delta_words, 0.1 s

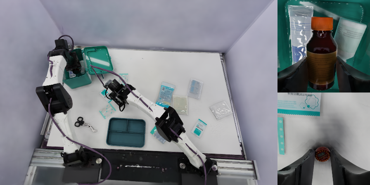R -107 849 302, -29 92 26, 66 -1 76, 25. L -424 809 523, -18 88 43, 93 1 38, 44. Camera 866, 0 92 39, 100 0 0

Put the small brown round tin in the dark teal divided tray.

R right 2 down 6 near 2 tipnear 1 tipright 1 close 9 L close 44
